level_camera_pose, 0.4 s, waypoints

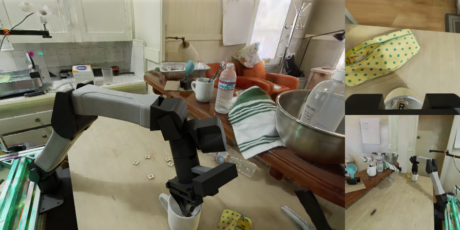R 49 409 276, 25 87 -43, -82 -5 -57, 16. Camera 488, 1 47 88, 100 -3 0
R512602319525587457418495443016

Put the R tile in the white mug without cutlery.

R512601319529586458418500443009
